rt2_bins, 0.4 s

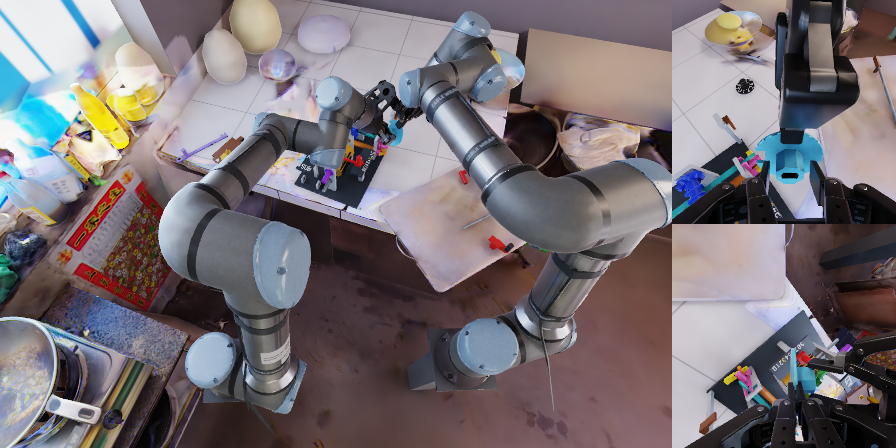R 610 -183 277, -4 41 -91, -42 82 39, 5. L 597 -148 261, 33 -52 -79, -91 -40 -11, 43. Camera -122 18 1068, 47 0 -89, -4 -100 -2

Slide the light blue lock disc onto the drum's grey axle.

0 128 128 128 128 128 128 255 129 127 126 128 128 128 133
